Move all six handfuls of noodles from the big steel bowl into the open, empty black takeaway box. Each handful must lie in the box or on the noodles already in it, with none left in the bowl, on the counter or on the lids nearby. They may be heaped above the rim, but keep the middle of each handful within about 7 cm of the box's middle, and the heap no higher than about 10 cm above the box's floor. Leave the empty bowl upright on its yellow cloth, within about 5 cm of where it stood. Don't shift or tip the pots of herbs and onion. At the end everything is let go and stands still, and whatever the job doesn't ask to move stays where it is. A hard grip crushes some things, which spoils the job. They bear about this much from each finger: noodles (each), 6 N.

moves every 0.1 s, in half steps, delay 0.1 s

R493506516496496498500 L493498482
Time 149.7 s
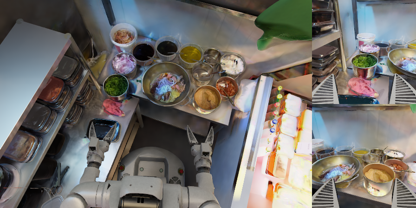C569 R562785324507535593600498493119e533739166 L429789331504537593600500495119e420730168

R484514531492494498500 L484498465496502500500
R477514549488490497500 L475500447494502500500
R473514560486488497500 L472496439494502500500
R474512564488486497500 L470498436494502500500e491396480
R472510566488486497500 L470500434494502500500e485394489
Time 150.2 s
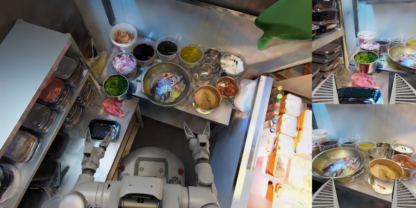C569 R557791334500547588600496502119e540757178 L423787320506540591600500494119e421715164

R472510566488488497500 L474502431492502500500
R470508568488488497500 L474500431492502500500
R472512566488486497500 L470500434494502500500
R472512566488486497500 L468500434494502502500e491412511
R472512564488488497500 L468498434494502502500e489414515
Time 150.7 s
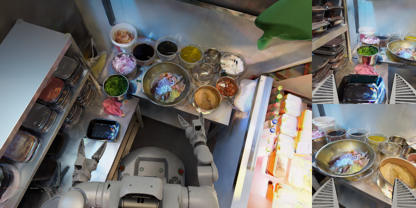C569 R550796347493557582599495512119e551777205 L417787305507544589600500492119e421695163

R476514563486488495500 L472500433492502500500
R488518563482490493500e673480654 L470500434492502500500
R486522569477488491500e658468671 L468498434494502500500
R491522581475486491500e639458686 L468496434494502500500
R493522589473486490500e613448692 L468496434494502502500
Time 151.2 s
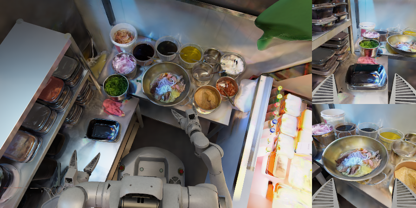C569 R539802359483565574597497525119e571779233 L409786288510549587599500489119e422677166

R501516594477488489500e585442681 L468498434494502502500
R505508596481488489500e555442657 L468496436494502502500
R505498590487490491500 L468496436494502500500
R490502575490490495500 L468496436494502500500
R493496544494494498500 L480498461
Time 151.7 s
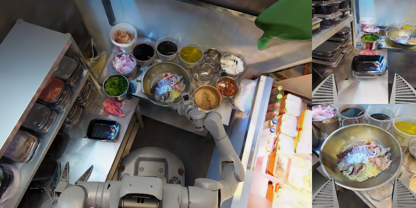C569 R535809375480578560593497536119e584769264 L403785274511553584599500487119e423670169

R498496542496496496500e519462549 L482498467496500502500e516492501
R488510537492494496500e517456555 L482496463e520494501
R497498546494496498500 L478496461496500500500
R500490534 L487496477
R499496526498498498500 L491498480e510500499
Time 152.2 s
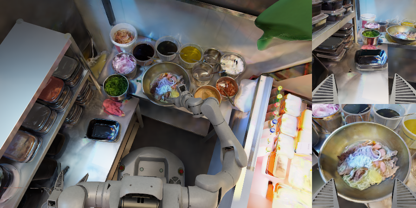C569 R532810385478582553591498541119e586761278 L398785264511556582599500487119e425667170

R493506520496496498500e516466529 L491496480e512504497
R493502520496496498500e524460529 L487496483498500502500
R506488528 L489496487
R503490522500500500500 L491498486
R499500514498498500500e511474517 L493498488
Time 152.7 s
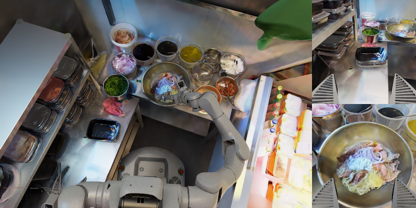C569 R530812388477584550590499543119e587755283 L396784260511557582599500486119e426666170

R497502514e515468519 L493498490
R503490522500500500500 L493496490
R501492518 L493496490
R501498510 L494498494
Re513478509 L496498498
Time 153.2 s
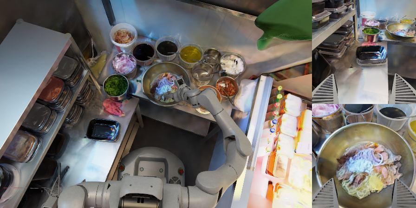C569 R529813391476584548590500545119e589751286 L395784258511557582599500486119e426666170

Re514478507 Le510504497
R507486510 Le510504497
R500490506
R498496502
hold
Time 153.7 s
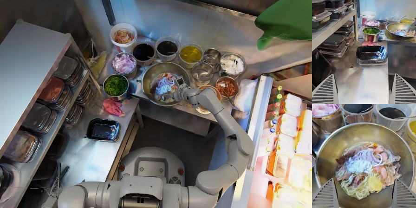C569 R529813391477584548590499544119e590749287 L395784258511557582599500486119e427667170

hold
hold
hold
hold
R496514498494506498460
R490530497490512497460
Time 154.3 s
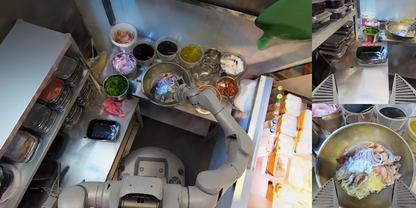C569 R529814391478585547590499543100e589749288 L395784258511557582599500486119e427667170

R482542495488516497460
R478548493488518497460e471504520
R478552493488520497460e471500522
R486540507490524497477
R482542503488524497493
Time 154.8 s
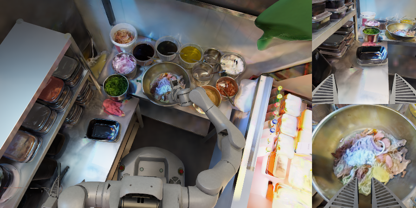C569 R526826389489591540596500527022e581751292 L395784258511557582599500486118e427667170

R476546495488522497500
R480536493490518499500e473494520
R483530491490516499500e493478520
R500512496498510498500
R501504490
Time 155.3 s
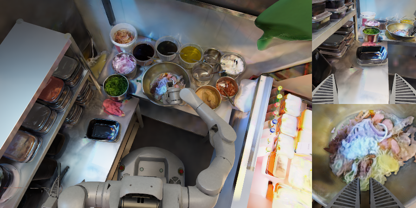C569 R522836386496594532599500513019e575751296 L395784258511557582599500486118e427667170

R502508472
R506508468e540482492
R509496477
R507490486
R505498480
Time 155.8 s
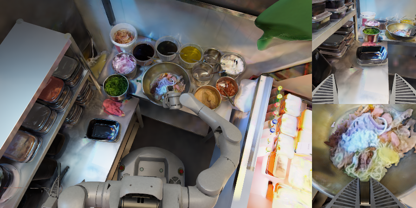C569 R523837380496594533599500513019e582748294 L395784258511557582599500486118e427667170

R505500478e528478496
R505500484e520476503
R503496488
R503498486
R501500484
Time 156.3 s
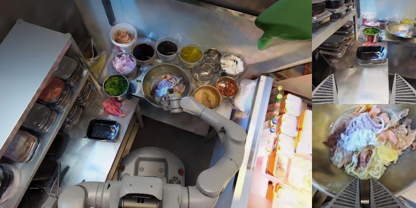C569 R523836375496594534599500513019e587744293 L395784258511557582599500486118e427667170

R501504488e514474505
R501504486e517468509
R503496490
R502494494
R501500488
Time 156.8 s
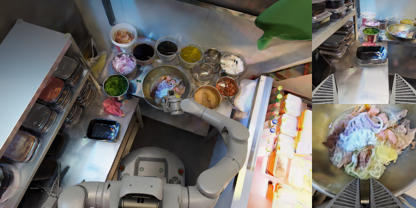C569 R524836373496594533599499512019e590741293 L395784258511557582599500486118e427667170

R501502490e510476507
R502504492e507476510
hold
R498496502
hold
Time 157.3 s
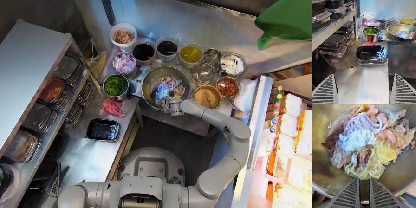C569 R524837371496594533599499512019e591738294 L395784258511557582599500486118e427667170

hold
R497494516
R496490532
R498474542500498500540
R501458544502496500540e492458529
R504444540504494500527e503448524
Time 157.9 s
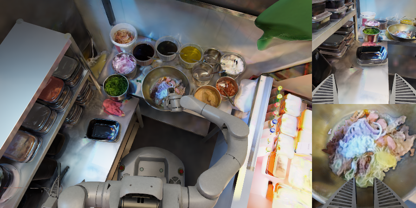C569 R524834376496594533599500513046e589736297 L395784258511557582599500486118e427667170

R508432540506494500508
R512458537504492500500
R514486537504490500500
R514516533504494500500
R509534518
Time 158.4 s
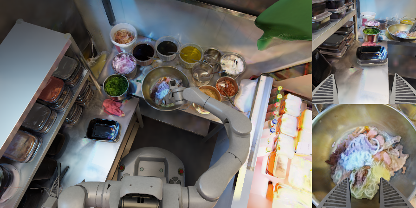C569 R525826385493593535598500519062e589728300 L395784258511557582599500486118e427667170

R508542506e492504502
R504526504e496496504
R503510514
R503512514504498500500
R504520508
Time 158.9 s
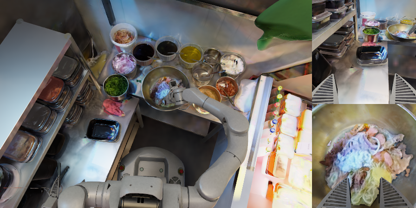C569 R526832387492593535598500520062e588729301 L395784258511557582599500486118e427667170

R504520502
R504516502
R502514504
R502514504
R504516504
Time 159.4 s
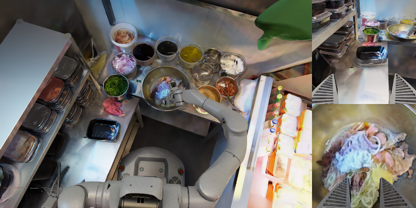C569 R526836387492593536598500521062e587731300 L395784258511557582599500486118e427667170

R504514502
R504508502
R502504502
R502502504
R504502504
hold
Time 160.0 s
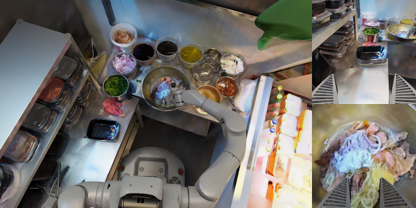C569 R526837388492593536598500521062e587731300 L395784258511557582599500486118e427667170

hold
hold
R500510500506500500500
R500520500514500501500
R500528494510500501500
R502528492
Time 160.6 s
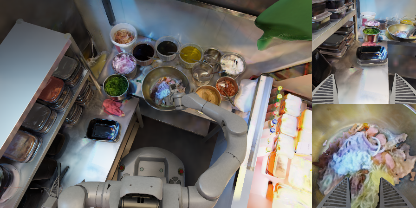C569 R527840388492591541598499521062e589733298 L395784258511557582599500486118e427667170

R500522498502502502500
R500514500
R500514498
R500512498
R500512500
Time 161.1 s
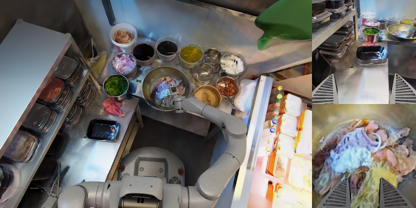C569 R527844388492590543598499520062e589736297 L395784258511557582599500486118e427667170

R498512500
R500512500
R500512498
R500508498500500500490
R500504500500500498490
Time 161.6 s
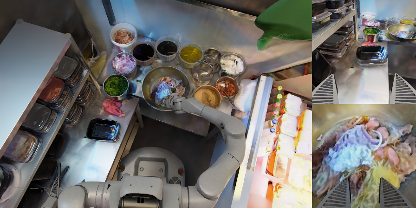C569 R527847388492590543598499520060e588737296 L395784258511557582599500486118e427667170

R500500500500500498495
hold
hold
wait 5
R498500500500500502505
R498500500500500502505
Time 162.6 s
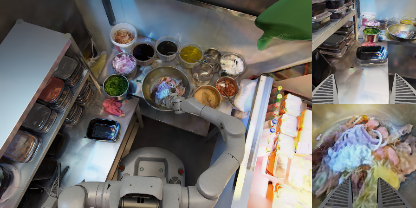C569 R527847388493590543598498520054e588737297 L395784258511557582599500486118e427667170

hold
hold
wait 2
R500500500500500500494
R500500500500500500494
hold
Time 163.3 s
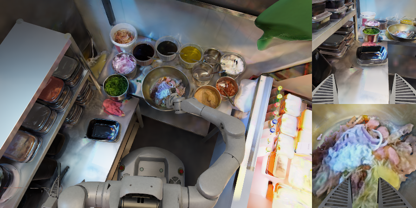C569 R527847388492590543598499520053e588737296 L395784258511557582599500486118e427667170

hold
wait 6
R500486502
R498470504
R499448510
R497436512
